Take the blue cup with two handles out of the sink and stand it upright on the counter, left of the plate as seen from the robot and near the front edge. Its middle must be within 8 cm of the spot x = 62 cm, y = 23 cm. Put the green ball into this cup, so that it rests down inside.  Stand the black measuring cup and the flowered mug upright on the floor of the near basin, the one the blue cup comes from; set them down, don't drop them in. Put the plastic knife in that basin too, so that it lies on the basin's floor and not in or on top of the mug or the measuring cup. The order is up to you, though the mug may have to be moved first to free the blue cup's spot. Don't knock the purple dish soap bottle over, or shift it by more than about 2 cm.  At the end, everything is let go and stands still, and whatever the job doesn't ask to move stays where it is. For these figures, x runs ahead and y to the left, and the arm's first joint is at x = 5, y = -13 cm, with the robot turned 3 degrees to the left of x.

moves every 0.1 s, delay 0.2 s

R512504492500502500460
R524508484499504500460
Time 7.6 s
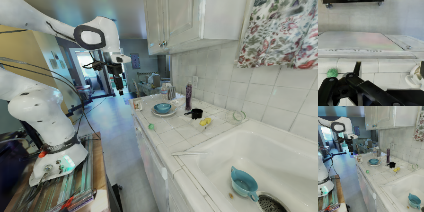C521 R437538400495599511452488587088e342455328

R525509484499504499460
R533512478498504499460
R538513476498504499466
R544513472498504499475
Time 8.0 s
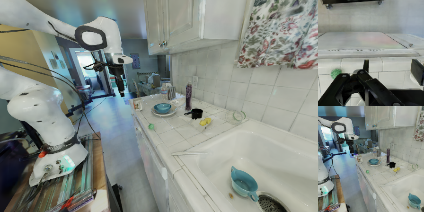C521 R441539398495599511455487588061e343454329

R538510477498503499485
R541510476498503499494
R543510475497503499500
R547511472497504499500
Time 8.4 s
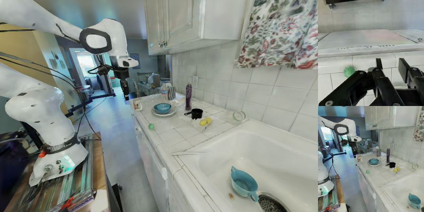C521 R450543391495599511460488591031e348451333

R540509477497503499500
R541509476497503499500
R543510475497503499500
R547511472497504499500
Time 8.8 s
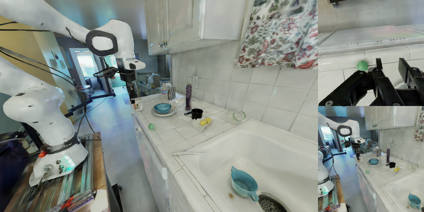C521 R459547385496599510465489593031e354448337

R540509475497503499500
R541511474497503499500
R543511473497503499500
R546512471497503499500
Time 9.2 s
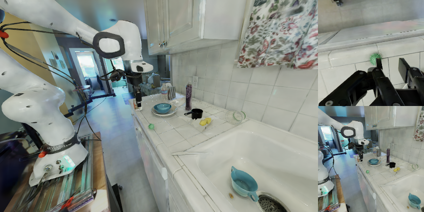C521 R469550379497600509470490595031e362446340

R540510475497502499500
R541511474497503500500
R543511473497503499500
R547512470497504499500
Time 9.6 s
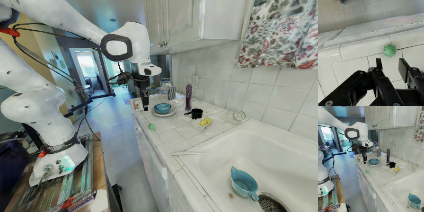C521 R479553373498600509475491596031e370445343

R540510474497503499500
R541511474497503500500
R543512474498503500500
R547512473498504499500
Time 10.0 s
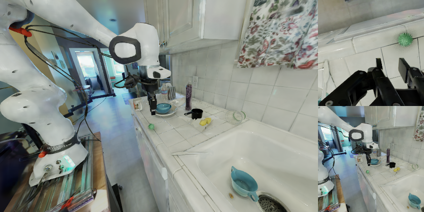C521 R489557365499600506481494598031e381445347

R540510477499503499500
R541511478499503500500
R543512478500504500500
R548512475500504499500
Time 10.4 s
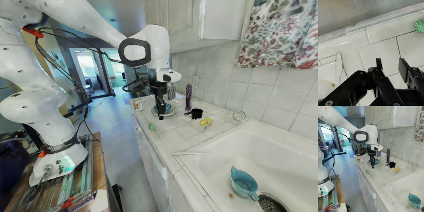C521 R498559359499600504485496599031e389446349

R541511479500503499500
R542512477499503500500
R544512477499504500500
R548512475500505499500
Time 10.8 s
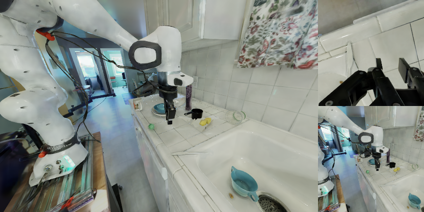C521 R508563352499600503490497599031e400449352

R541510479500503499500
R541513477500503500500
R542515477500504500500
R544516476500504500500
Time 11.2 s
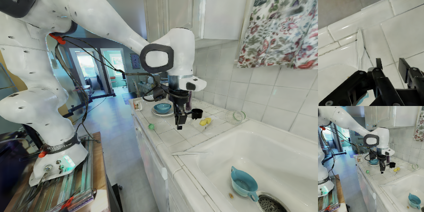C521 R517566346500600501495498600031e409452354

R538514479500503500500
R533517483500503501500
R527517487
R522517490501502501500
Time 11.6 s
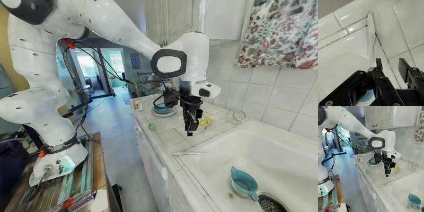C521 R527570340501600500500500600031e418457355

R519515492
R517512493501501500500
R515509493
R514507494501501499500
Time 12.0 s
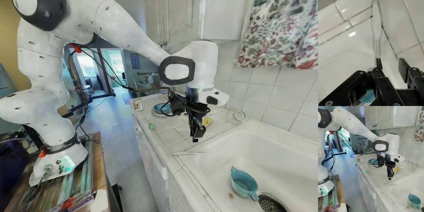C521 R531576337499600499503501600031e424461356

R514507494
R514507495
R514507494501501499500
R513505495
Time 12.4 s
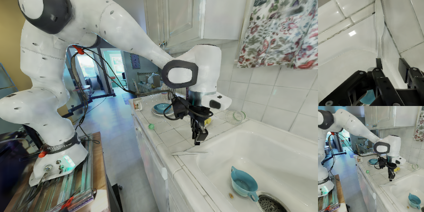C521 R533578336499600499504501600031e427464356

R512503496
R511501498
R510500498
R508500499
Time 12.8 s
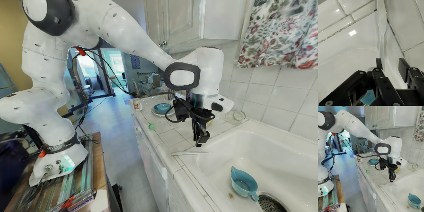C521 R534580335499600499504501600031e428465356

R505500499
hold
hold
hold
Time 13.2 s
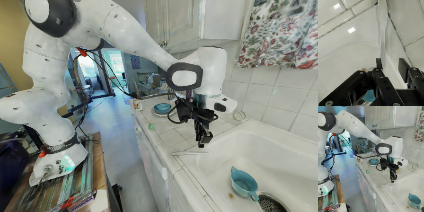C521 R537580335500600500505500600031e429466356

R498500501
R498500501
R498500500
R498500500
R498500500
R498500500
R498500500
R498500500
R498500500
R498500500
R498500500
R498500500
R498500500
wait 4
R499513499500499500500
R498528498500497500500
R499536497500496500500
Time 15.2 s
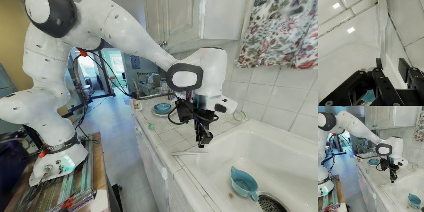C521 R537580335500600500504500600031e430466355

R503536496
R506532496
R507522497
R508514498
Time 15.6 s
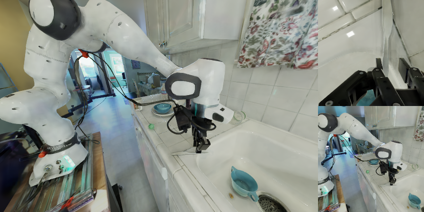C521 R534588334498600501501499600031e432468355

R508507499499500497493
R508504499499500497493
R507504499499500497494
R507504499
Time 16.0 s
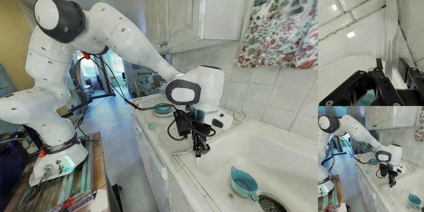C521 R534592334498600500501500600027e433470355

R506504499
R506504499
R505504499
R503504500
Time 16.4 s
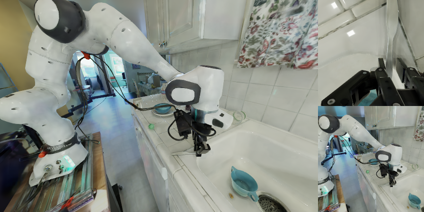C521 R535592334499600500501500600024e433470355

R502504500
R501504500
R500504500500501500476
R500504500500501501476
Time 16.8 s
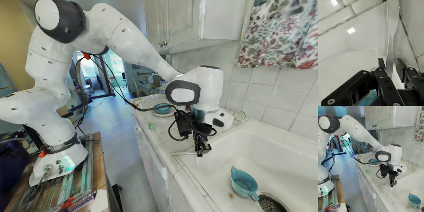C521 R536592334500600500501500600024e433470355

R500504500500501501478
R499504498500500501488
R499504497500500501488
R499504497500500501488
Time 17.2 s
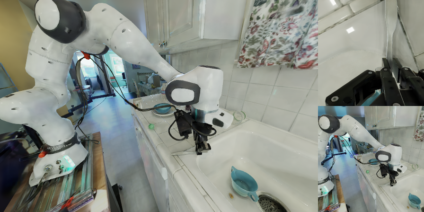C521 R536592334501600500501500600012e433470355

R499504497
R499504497
R499504497
R499504497
R499493497
R499482497
R502472498500496501490
R505462499500491501490
R503464500500491501490
R500469499500494502490
R496477498499496503490
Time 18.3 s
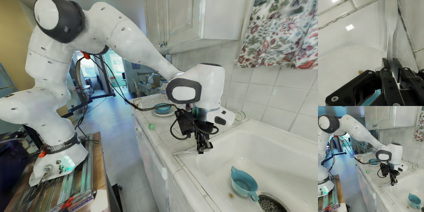C521 R538589334502600501497499600012e433470355

R494483498499497503490
R494485498499498503490
R494485498499498503490
R495486498
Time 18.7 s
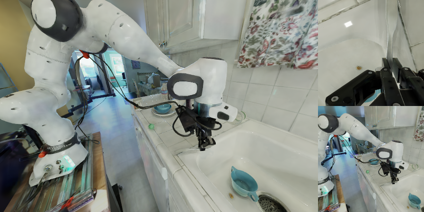C521 R539586334502600501494499600012e432469355

R496488499
R498493500
R498498500
R499502501
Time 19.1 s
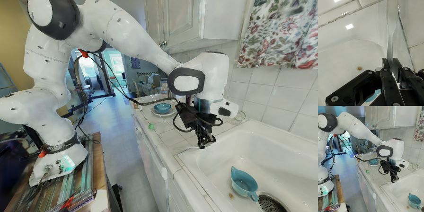C521 R538582334500600501493499600012e431468354

R500504500
R500504500
R510499502500494500490
R519495503500488500490
R533494504501480500490
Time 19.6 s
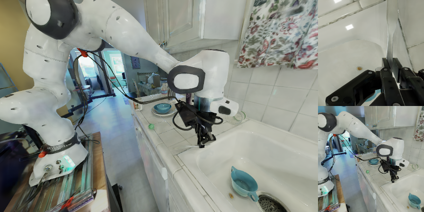C521 R538582334500600501492499600012e431468354

R543495504501476500490
R550503502501473500490
R553510501501472501490
R553520500501471501490
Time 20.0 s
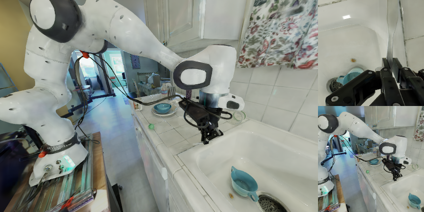C521 R545578336500600502471498596012e435472353

R553526499501471501490
R549534497501471500490
R545538496501471500490
R536543494501471500490
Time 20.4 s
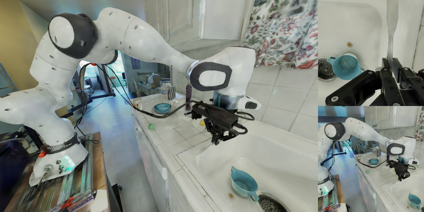C521 R555582336497600503449496586012e443482351

R530545493501470500490
R521545491501470500490
R514545490501470500490
R506543489501470500490
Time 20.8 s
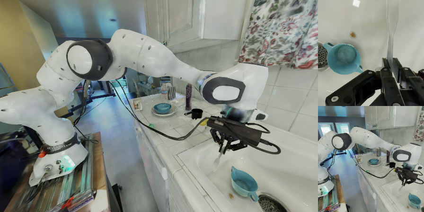C521 R563596333495600503424494565012e451498347

R501542489501470500490
R498540489501470499490
R498540490501470498490
R496541490501470498490
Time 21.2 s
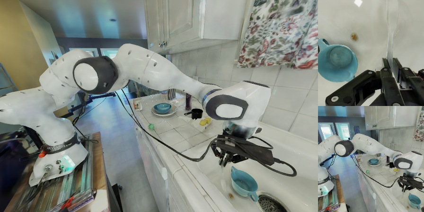C521 R561607329491600502411491544012e453506344

R493542490501470498490
R492543491501471498490
R491543491501471498490
R492544493501470499490
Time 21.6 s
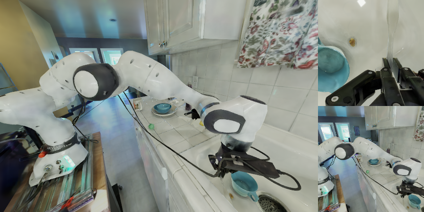C521 R557618324489599501402489517012e454510342

R494542495501472499490
R499533498501478498490
R503530501501485497490
R505526503501490497490
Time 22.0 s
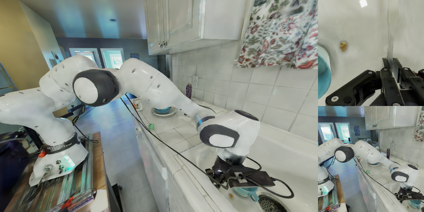C521 R553629321487599498401487490012e454513340

R507524503501492497490
R508523503500494497490
R510520503500495496490
R511519503500495496490
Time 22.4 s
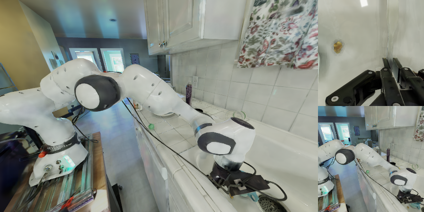C521 R551636320486599498403486481012e454516339

R511517503500495496490
R511517503500496496490
R512516502500496496490
R512515502500496496490
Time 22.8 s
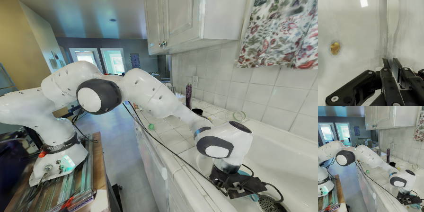C521 R551639320486599498403486479012e455519339

R512512503500496496490
R512510503501497496490
R511508503501497496490
R511507503501497496490
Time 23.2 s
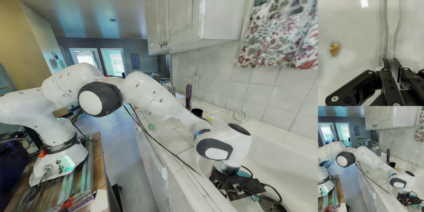C521 R551641320486599497404486478012e455520339

R511507503500498497490
R511507503500498497490
R509507503500498497490
R506506502
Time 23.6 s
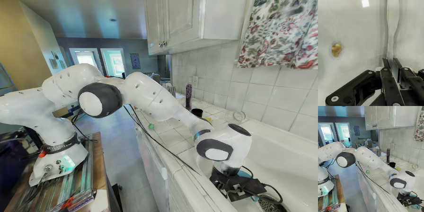C521 R552642320487599498404487477012e455521339

R503503502
hold
R500498501
R500497501
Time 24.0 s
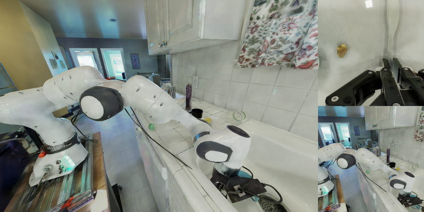C521 R554644321490599498404489475012e455523339

R499498501
R498499500
R498499500
R498499499
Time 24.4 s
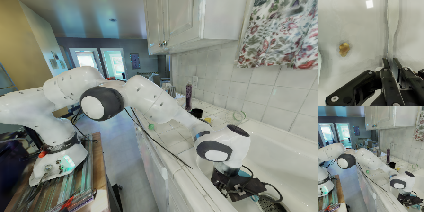C521 R554644321490599497404490475012e455524339

R498499499
R498499499
R498499500
R498499500
R498499501
R498499501
R498499501
R498499501
R498499501
R498499501501501501514
R498499501501500501514
R498499501500500500514
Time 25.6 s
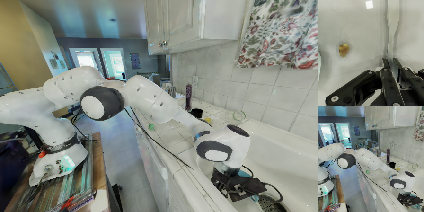C521 R554644321490599497404490475012e455524339

R498499500500500501506
hold
hold
hold
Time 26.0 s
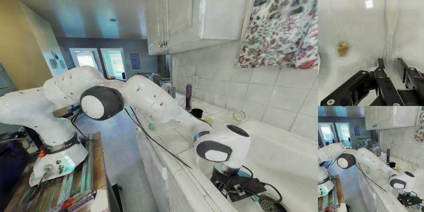C521 R554644321490599497404489475026e455523339

hold
hold
hold
hold
R501484500500501498500
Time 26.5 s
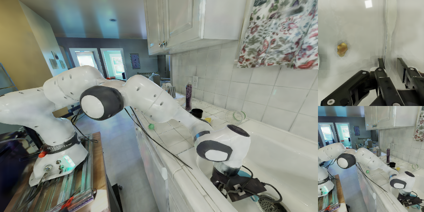C521 R554643321489599497404489475025e455523339

R502469500501502496500
R509448501502505491515
R516433502503508485515
R527431505504510482513
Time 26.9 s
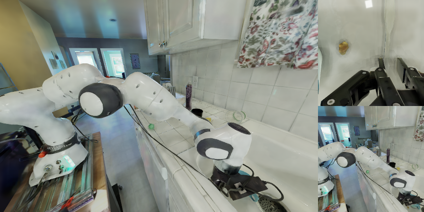C521 R555638321491600498403491476027e454517339

R535435508504511481500
R533461509503510484500
R528486510503508487500
R522505508502507490500
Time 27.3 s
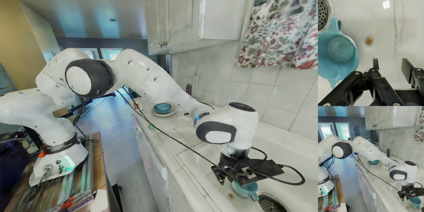C521 R564618321506600500402506483040e452505339

R519514506502506492500
R519514504502505493500
R520512504501505493500
R522510503501504493500
